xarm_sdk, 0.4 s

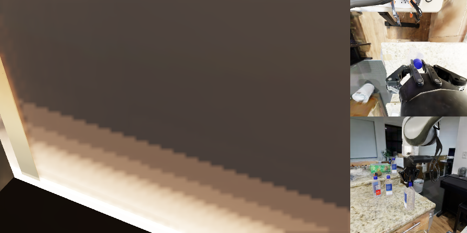R 385 144 191, 1 0 -100, 1 100 0, 31. Camera 129 945 849, 31 -68 -66, -91 -41 0
arm.set_servo_cartesian([384.5, 143.9, 191.3, -180.0, 0.7, 179.7])
arm.set_gripper_position(298)

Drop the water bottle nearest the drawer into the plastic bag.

arm.set_servo_cartesian([379.2, 142.4, 200.3, -179.8, 0.0, 179.8])
arm.set_gripper_position(2)
